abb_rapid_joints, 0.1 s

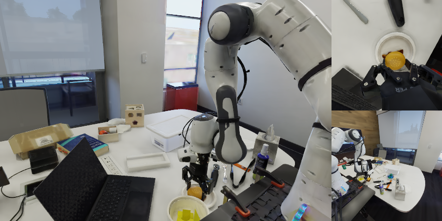R joints 10 46 -11 -143 -45 191 -55, 367 51 34, -1 0 -100, -98 -19 1, 72. Camera -93 583 650, 74 -57 -34, -60 -80 4
MoveAbsJ [10.1,45.8,-10.7,-142.8,-45.3,191.2,-54.5], vmax, fine, tool0;
g_MoveTo 71.7;

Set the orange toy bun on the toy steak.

MoveAbsJ [10.7,47.9,-11.1,-141.7,-43.8,192.3,-53.1], vmax, fine, tool0;
g_MoveTo 31.3;
